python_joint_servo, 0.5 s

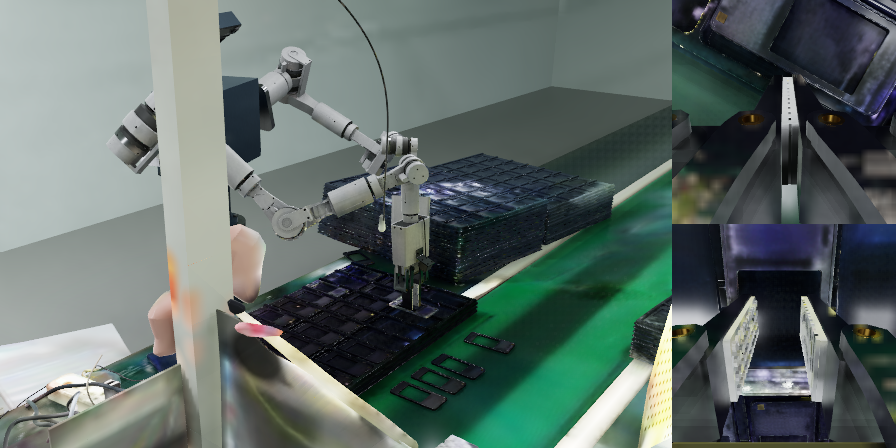R joints -37 92 85 -67 20 110 47, 553 -170 72, 5 -2 -100, -34 -94 0, 23. L joints 21 92 -42 -70 -61 82 9, 490 35 53, 7 -31 -95, -98 -19 -1, 0. Camera 936 -1739 849, -32 88 -34, 94 34 0
right.servo_j([-0.644, 1.599, 1.486, -1.172, 0.354, 1.924, 0.826])
right.gripper.move(0.023)
left.servo_j([0.372, 1.609, -0.731, -1.220, -1.059, 1.432, 0.165])
left.gripper.move(0.000)

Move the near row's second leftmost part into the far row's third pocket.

right.servo_j([-0.659, 1.603, 1.481, -1.163, 0.348, 1.899, 0.825])
right.gripper.move(0.032)
left.servo_j([0.371, 1.613, -0.730, -1.210, -1.063, 1.432, 0.168])
